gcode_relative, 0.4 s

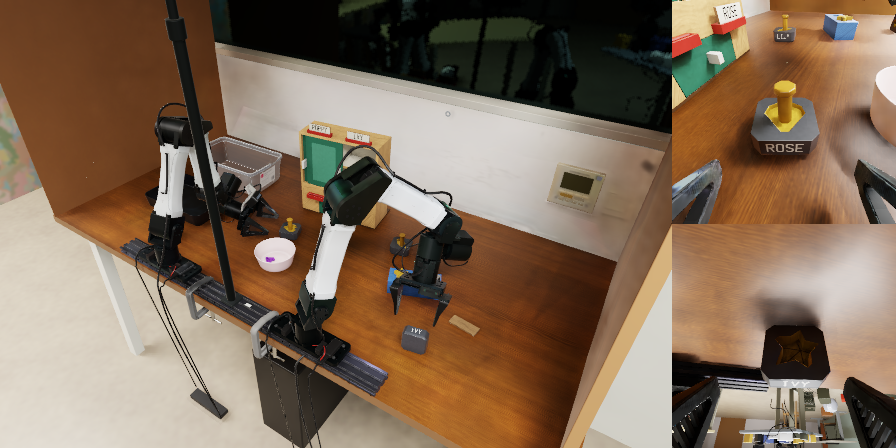R 166 -442 80, -44 -8 -89, 21 -98 -1, 90. L 309 141 33, 34 -89 -30, -93 -36 0, 92. Camera -598 -742 901, 67 47 -57, 57 -82 -1

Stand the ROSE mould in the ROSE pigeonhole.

T1 G91 G1 X-0.1 Y-0.6 Z-0.1 A0.1 B-0.1 C-0.2 S90.7
T2 G91 G1 X0.0 Y0.0 Z0.0 A0.0 B0.0 C0.0 S92.1
